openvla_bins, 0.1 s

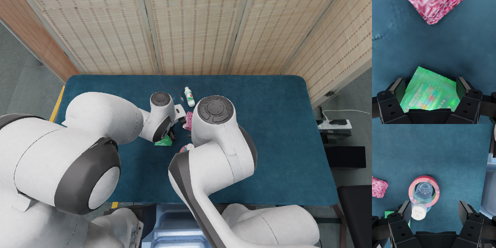R 61 94 651, 2 37 93, 3 93 -37, 62. L -86 41 939, 1 40 92, 43 83 -36, 66. Camera 903, -2 -37 -93

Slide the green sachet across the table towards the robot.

128 128 128 128 128 128 187 122 133 126 128 128 127 199
